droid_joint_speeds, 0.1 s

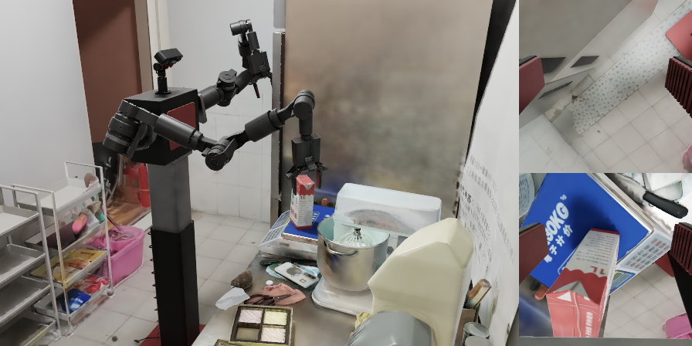R joints -20 82 118 -55 6 121 59, 611 -170 318, -1 21 -98, -77 -63 -13, 86. L joints 24 -13 -93 -113 -133 124 -20, 214 534 517, 27 -1 -96, -67 -72 -18, 86. Camera 975 -1680 951, -32 88 -34, 94 34 0

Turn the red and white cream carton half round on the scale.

[0.65, 0.31, -0.10, 0.72, -0.53, -0.28, 0.57, 0.00, 0.00, 0.00, 0.00, 0.00, 0.00, 0.00, 0.00, 0.00]
